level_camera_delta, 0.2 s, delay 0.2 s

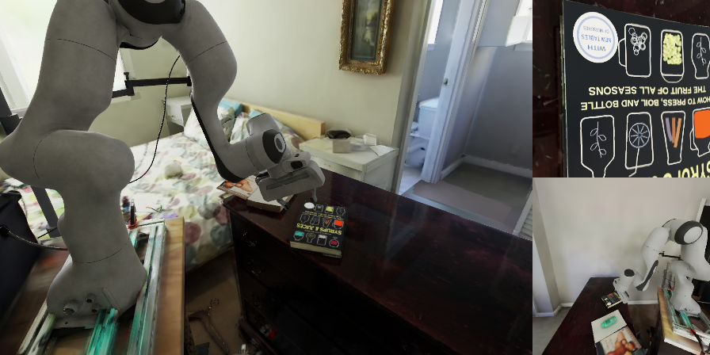R 79 464 728, 41 90 -15, 85 -43 -30, 77. Camera 557, -2 46 89, 100 5 0

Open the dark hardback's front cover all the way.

R510540496501498500501
